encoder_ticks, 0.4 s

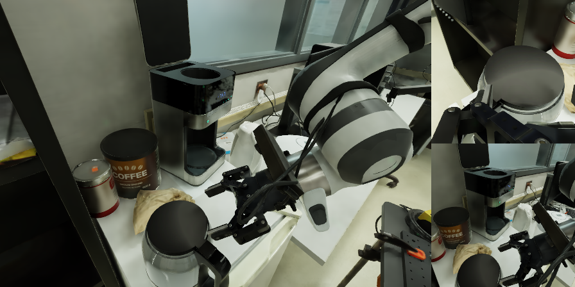R joints 25 14 2 -128 148 156 21, 575 304 188, 66 56 -50, 67 -74 4, 88. Camera 430 520 523, 46 -70 -55, -80 -59 8
2327,2211,2071,592,3731,3823,2287,88

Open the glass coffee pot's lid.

2332,2237,2068,603,3750,3809,2268,88
